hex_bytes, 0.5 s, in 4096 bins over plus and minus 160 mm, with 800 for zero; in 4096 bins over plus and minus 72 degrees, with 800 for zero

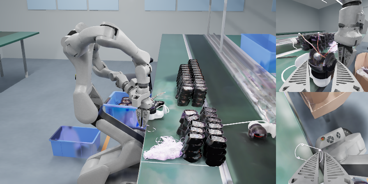R 27 764 1528, 0 100 0, -86 0 51, 14. L 67 696 1652, 56 24 -79, -82 0 -58, 87. Camera 776, 0 34 94, 100 0 0

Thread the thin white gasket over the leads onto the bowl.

7FA7ED6DE7E57E2858FFF8008008008008008004E4
